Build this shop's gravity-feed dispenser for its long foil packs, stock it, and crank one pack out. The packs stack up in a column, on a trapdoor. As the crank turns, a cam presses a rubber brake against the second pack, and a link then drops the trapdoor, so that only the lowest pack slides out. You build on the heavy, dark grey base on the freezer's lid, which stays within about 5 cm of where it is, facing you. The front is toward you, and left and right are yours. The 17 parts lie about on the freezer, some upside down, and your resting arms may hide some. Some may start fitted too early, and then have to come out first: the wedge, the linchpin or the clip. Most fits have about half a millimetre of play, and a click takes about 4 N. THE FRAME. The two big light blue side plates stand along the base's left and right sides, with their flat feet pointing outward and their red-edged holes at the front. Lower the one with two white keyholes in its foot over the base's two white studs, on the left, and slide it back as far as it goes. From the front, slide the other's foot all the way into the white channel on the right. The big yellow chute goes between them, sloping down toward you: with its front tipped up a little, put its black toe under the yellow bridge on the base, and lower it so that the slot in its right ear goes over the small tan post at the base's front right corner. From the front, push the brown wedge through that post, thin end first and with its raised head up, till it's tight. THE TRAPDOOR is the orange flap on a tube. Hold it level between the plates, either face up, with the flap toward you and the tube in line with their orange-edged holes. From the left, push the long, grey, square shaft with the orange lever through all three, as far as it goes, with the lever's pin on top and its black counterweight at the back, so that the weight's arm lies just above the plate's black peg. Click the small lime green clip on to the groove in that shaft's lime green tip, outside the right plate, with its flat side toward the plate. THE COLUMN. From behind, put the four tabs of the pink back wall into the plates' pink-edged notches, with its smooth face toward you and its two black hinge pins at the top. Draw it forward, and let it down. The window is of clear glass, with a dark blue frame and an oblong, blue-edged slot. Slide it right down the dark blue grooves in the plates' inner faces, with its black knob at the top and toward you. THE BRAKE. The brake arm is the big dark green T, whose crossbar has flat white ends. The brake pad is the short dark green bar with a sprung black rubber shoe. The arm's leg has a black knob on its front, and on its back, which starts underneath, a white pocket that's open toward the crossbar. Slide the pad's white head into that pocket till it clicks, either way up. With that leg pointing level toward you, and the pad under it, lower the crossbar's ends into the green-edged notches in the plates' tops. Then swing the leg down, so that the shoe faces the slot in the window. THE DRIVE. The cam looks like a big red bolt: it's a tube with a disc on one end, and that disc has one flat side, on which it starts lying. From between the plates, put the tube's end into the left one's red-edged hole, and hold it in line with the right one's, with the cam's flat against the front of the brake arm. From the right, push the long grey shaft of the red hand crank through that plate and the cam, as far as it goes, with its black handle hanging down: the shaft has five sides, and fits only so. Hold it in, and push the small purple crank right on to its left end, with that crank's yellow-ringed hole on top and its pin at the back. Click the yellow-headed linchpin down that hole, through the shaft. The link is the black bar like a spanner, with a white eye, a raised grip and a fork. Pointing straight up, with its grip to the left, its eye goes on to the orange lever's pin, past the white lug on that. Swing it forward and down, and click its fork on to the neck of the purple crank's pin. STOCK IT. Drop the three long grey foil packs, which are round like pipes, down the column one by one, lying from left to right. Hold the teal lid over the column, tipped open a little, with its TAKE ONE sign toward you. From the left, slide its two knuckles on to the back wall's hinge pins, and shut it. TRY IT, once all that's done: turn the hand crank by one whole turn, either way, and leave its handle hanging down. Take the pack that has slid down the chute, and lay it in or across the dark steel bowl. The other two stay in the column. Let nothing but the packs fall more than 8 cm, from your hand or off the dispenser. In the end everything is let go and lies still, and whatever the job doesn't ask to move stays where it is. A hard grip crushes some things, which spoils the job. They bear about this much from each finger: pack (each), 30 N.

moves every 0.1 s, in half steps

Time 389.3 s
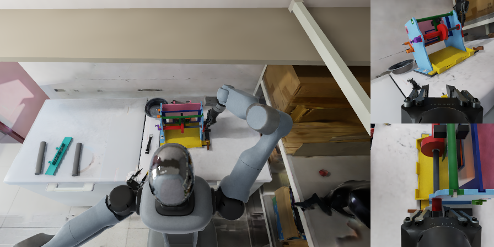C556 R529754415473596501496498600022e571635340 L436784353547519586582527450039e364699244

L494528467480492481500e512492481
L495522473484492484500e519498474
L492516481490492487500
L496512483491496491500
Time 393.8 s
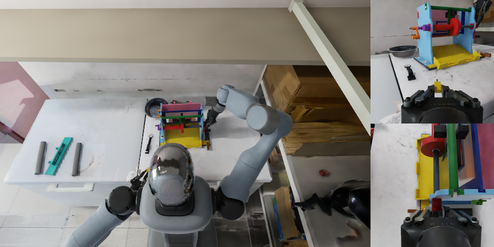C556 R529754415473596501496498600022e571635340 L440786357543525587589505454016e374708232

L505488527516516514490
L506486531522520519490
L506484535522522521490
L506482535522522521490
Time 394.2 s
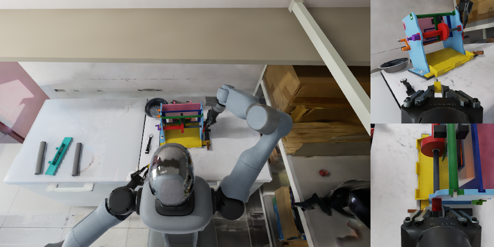C556 R529754415473596501496498600022e571635340 L442783363553519583579524444016e370713237

L506482533524522519490e492538517
L506484533524520519490e494540517
L502486534524518519490
L506484533524520519490
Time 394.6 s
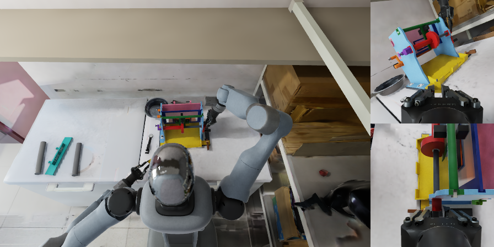C556 R529754415473596501496498600022e571635340 L444779370563514577565544438016e367719242

L504486533524520519490
L504486531524522519490
L504488531524522519490
L502488531524520519490e485528538
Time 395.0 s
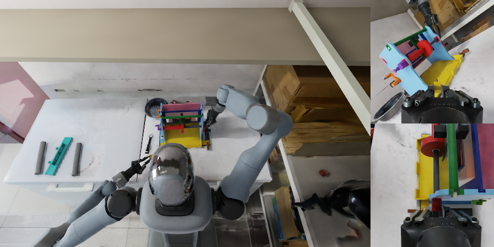C556 R529754415473596501496498600022e571635340 L445776376573510568548563439016e363723251

L502488529524520519490e487526539
L504488529524520519490
L504490529524520519490
L505490527524522517490
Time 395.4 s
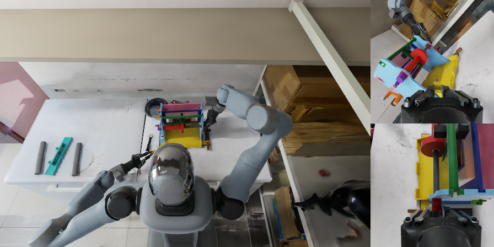C556 R529754415473596501496498600022e571635340 L447773381582510557529579446016e359727260

L503490527524522517490
L502488529524520519490
L503488527524520519490e476486561
L503486525524520517490e468460577
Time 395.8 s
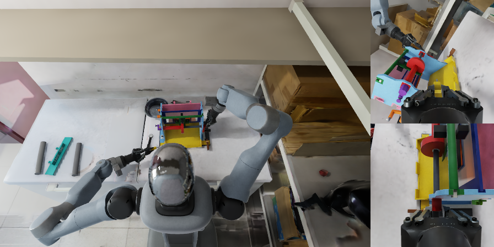C556 R529754415473596501496498600022e571635340 L448770386588512546510590458016e355726273

L501490522522520517490
L503492521522522519490
L501492520522522519490e478422592
L499488522524520519490e489446569
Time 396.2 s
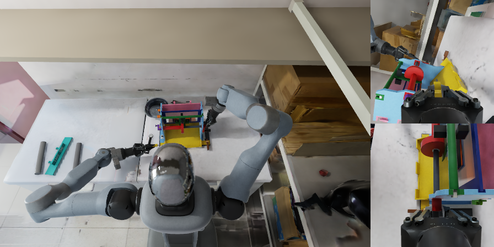C556 R529754415473596501496498600022e571635340 L450768389593516535495596471016e349713290

L497486524524520519490
L501480524528516520490
L500484518517510510490
L497492510504506501490e499476526
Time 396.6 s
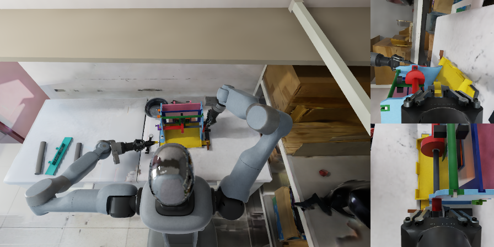C556 R529754415473596501496498600022e571635340 L451765392594521528481597488016e349709296

L496502501496508499490e499474524
L495492509511510509490e500468532
L491490511509514509490e501460536
L494482519514520514490e508430566
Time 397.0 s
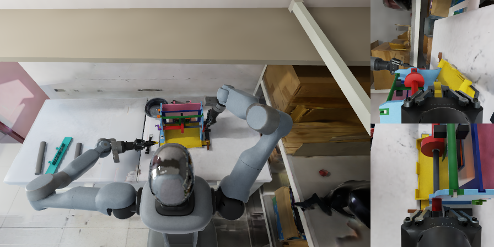C556 R529754415473596501496498600022e571635340 L452765393594522524479597491016e349705302

L494480519522526521490e512418578
L489476527531530528490e516410579
L478472529534532533490e519406571
L476470533534530531490e521416557
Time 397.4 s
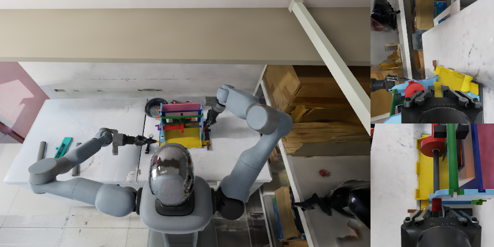C556 R529754415473596501496498600022e571635340 L452762395594533509466593513016e352694314

L486470532527522524490
L494484515522520519490
L498478514522522517490
L500476516522522519490e524448535
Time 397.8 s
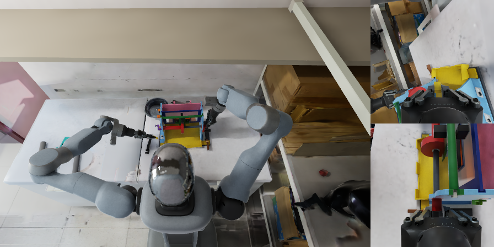C556 R529754415473596501496498600022e571635340 L452758398589546501457583535016e355685321

L500474518522522519490e528440536
L496478516522522519490
L496480514522522519490
L498476514522522519490e533442524
